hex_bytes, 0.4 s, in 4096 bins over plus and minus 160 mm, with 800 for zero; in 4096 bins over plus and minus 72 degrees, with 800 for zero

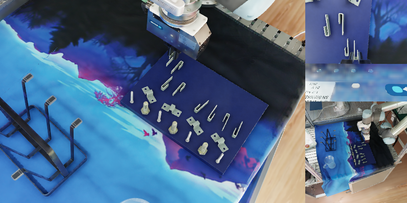R 91 673 524, 0 100 0, -80 0 60, 9. Camera 725, 5 87 49, 100 -5 0

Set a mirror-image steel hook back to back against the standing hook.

7FC7FE8B8800800800FFF
